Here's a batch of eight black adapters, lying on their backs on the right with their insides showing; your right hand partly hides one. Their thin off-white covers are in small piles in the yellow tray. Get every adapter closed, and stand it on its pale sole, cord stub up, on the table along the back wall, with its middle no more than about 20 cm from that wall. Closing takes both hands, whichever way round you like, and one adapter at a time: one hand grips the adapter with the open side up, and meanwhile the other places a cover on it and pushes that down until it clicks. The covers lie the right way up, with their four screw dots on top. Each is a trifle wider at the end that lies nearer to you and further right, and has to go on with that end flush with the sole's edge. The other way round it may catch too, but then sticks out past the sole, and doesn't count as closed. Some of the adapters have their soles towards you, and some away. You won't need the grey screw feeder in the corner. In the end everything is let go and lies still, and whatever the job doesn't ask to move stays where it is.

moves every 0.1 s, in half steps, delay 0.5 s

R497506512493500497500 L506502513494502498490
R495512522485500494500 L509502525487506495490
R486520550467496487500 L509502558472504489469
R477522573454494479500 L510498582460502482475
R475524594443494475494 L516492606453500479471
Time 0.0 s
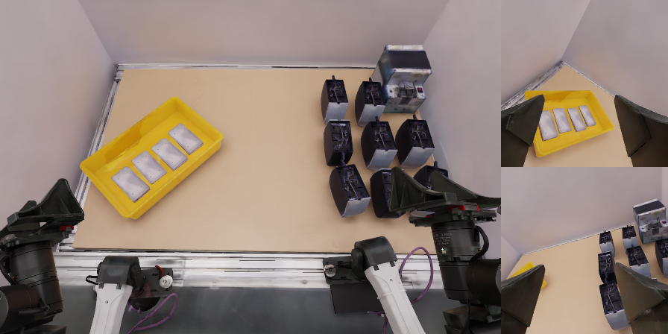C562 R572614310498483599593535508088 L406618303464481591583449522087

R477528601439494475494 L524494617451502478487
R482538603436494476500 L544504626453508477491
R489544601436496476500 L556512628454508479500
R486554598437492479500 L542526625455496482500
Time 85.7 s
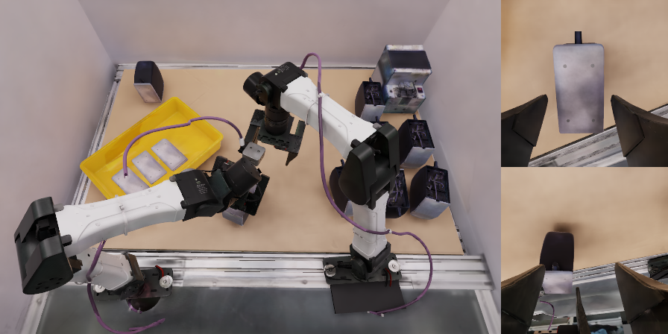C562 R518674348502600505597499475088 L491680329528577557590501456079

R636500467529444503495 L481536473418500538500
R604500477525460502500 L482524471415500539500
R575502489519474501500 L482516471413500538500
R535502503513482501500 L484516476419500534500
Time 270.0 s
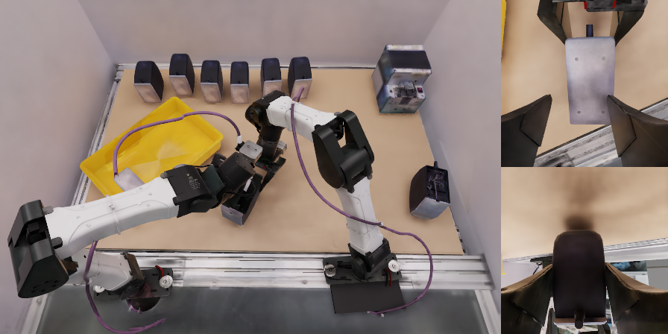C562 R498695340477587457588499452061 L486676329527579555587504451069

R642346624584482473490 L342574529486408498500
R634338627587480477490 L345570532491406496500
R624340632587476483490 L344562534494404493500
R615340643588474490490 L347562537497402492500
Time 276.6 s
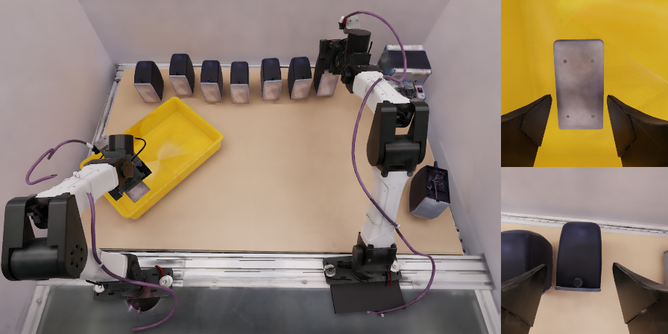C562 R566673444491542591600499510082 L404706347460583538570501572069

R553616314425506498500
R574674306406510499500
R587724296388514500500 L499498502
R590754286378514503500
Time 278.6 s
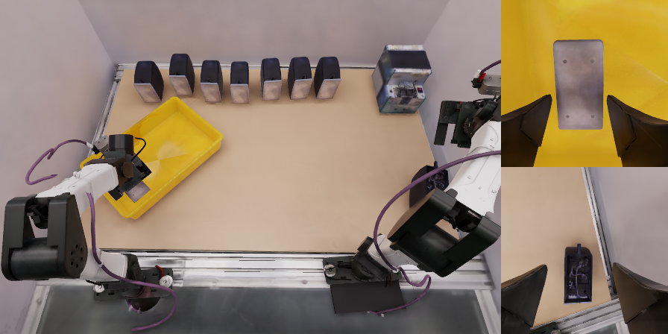C562 R630657347528580553595484474082 L404706347460583538570501572069

R420604420450500555500
R420604420450502555500
R421600423450502553500
R422588426455502549500
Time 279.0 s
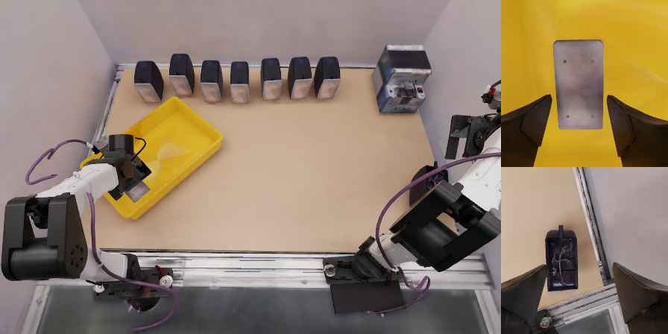C562 R633660343528583548595483474082 L404706347460583538570501572069

R427564430462502541500
R436536440471500534500
R445518450479500526500
R452512459483500521500
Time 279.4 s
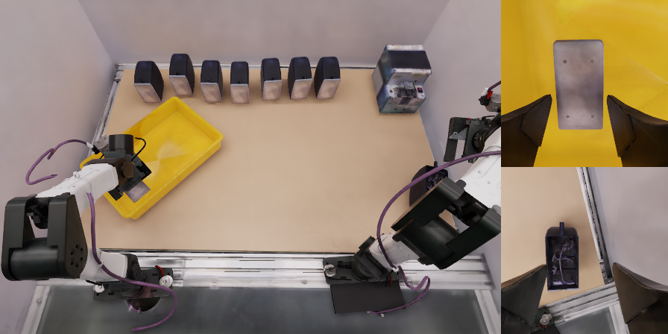C562 R632665341523587543596487475082 L404706347460583538570501572069

R457510468484500517500
R464508472488500514500
R472504478490500513500
R478504485492500510500
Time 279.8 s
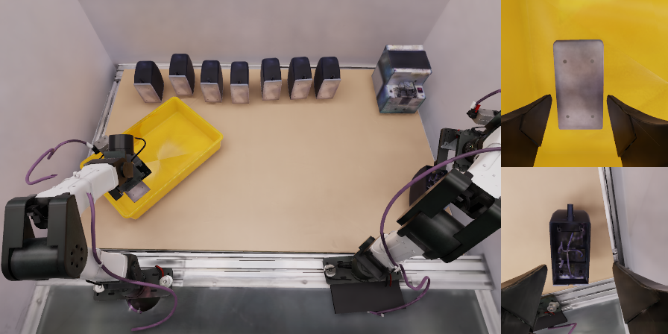C562 R628672337514593534597495475082 L404706347460583538570501572069

R486500492496500505500
R494498498
hold
hold
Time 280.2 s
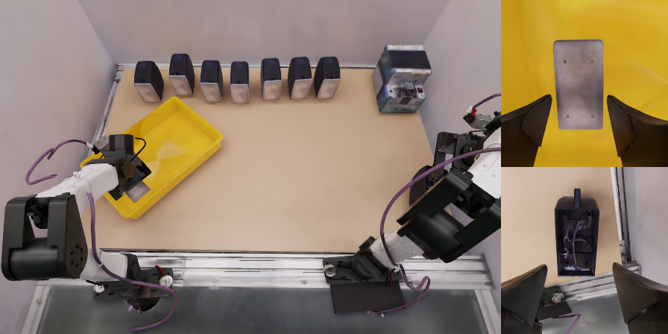C562 R625672334509595531597498475082 L404706347460583538570501572069

R503498503
R503498503
R503498503
R503498503
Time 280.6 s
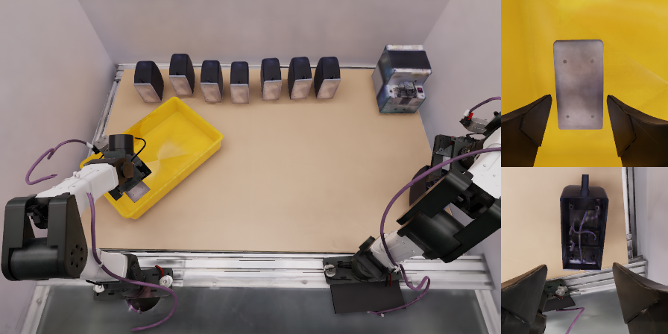C562 R623673332506596527597501475082 L404706347460583538570501572069

R503498503
R510502508503504497500 L499500502
R516508515504506495500 L500504504502500501500
R519524523507508494500 L499506502
R522542526505512493500 L500510500
R516560524503510497500 L500512496
R515568521503508497500 L501514492
R511572515 L500514489
R507572509500504500500 L501516487494500500500
R504556506497502501500 L502516486494500500500
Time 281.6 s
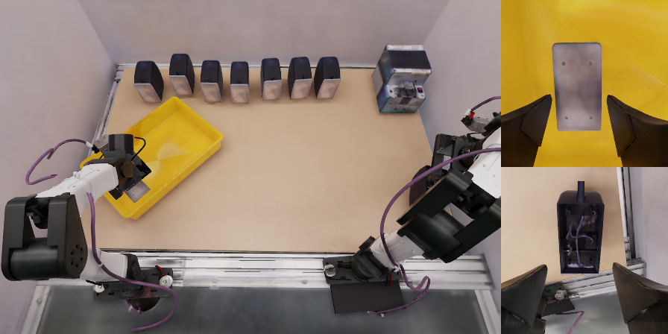C562 R624674333508595529596500474082 L404706348460582540570500572069

R500542504497502503500 L502516486494500500500
R500526504 L502516486494500500500
R500518504 L501514487494500500500
R500512504 L501514487494500500500
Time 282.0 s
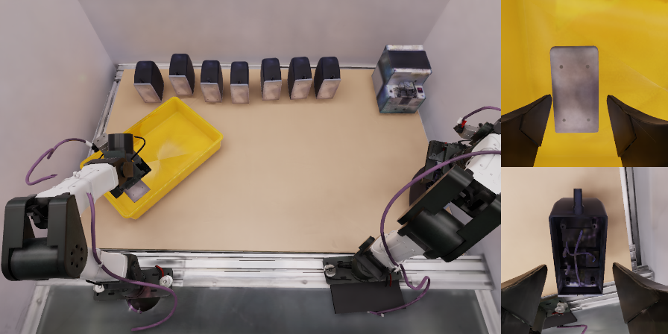C562 R624684334509595529596500471082 L404705349459582541569498572069

R500512504 L501514487494500500500
R499512502 L500512489
R499512502 L500508494
R499510502
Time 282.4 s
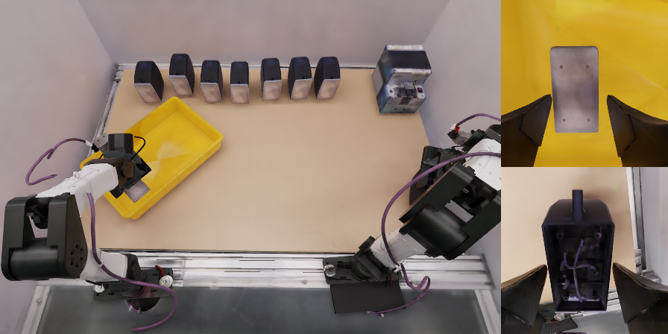C562 R624689334508596528596500471082 L404706349459582541569499572069

R500508500
hold
hold
hold
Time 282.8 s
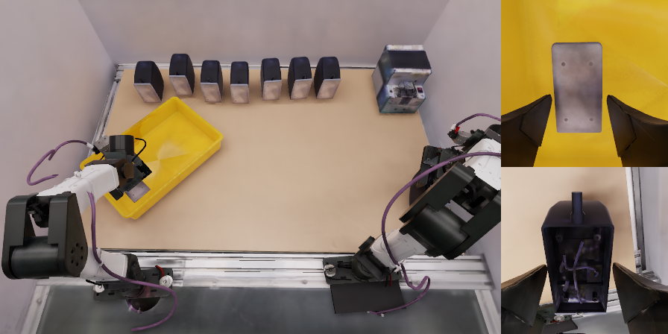C562 R624689334508596528596500470082 L404707348459583539569500572069

hold
R500500500500500500460
R500500500500500500460
R500500500500500500469
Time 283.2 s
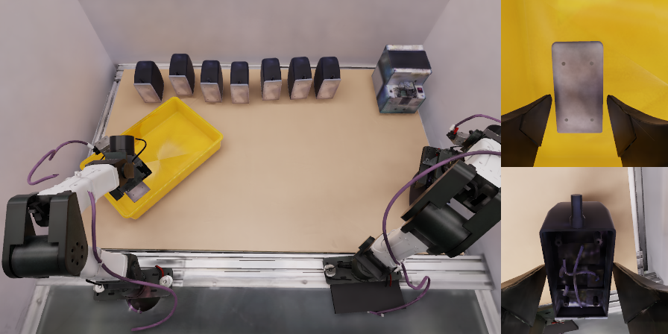C562 R624690334508596528595501470082 L404707348459583539569500572069

R498500499500500500480
R498500499500500500480
R497500501500500500480
R499476502503500499490
R499452504505500498490
